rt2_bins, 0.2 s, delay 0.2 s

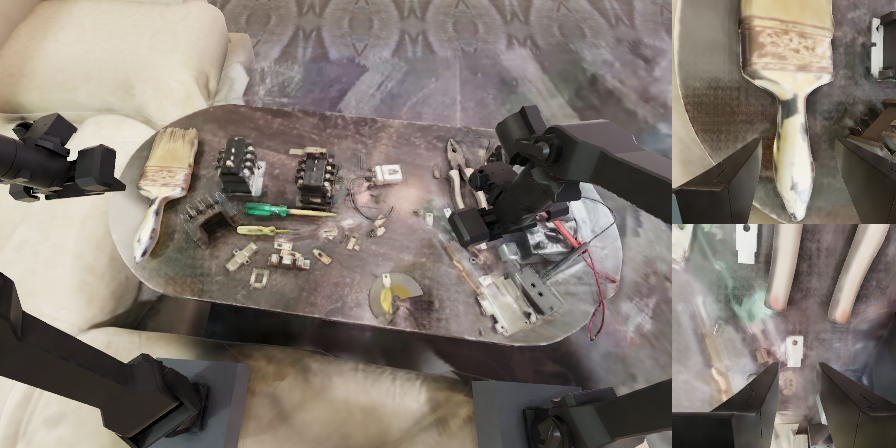R 313 -220 43, -1 0 -100, 36 -93 0, 23. L 326 455 111, 27 -29 -92, 2 -95 31, 45. Camera 51 45 590, 43 3 -90, 6 -100 0

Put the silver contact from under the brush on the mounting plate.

0 128 128 126 128 128 130 186 128 128 128 128 128 128 123
